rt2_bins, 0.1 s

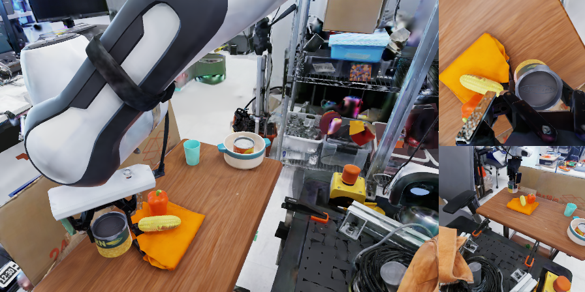R 631 168 97, -1 1 -100, 57 82 0, 65. Camera 290 406 531, 36 -75 -56, -90 -44 0

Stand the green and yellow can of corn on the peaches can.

0 128 128 128 128 128 128 68
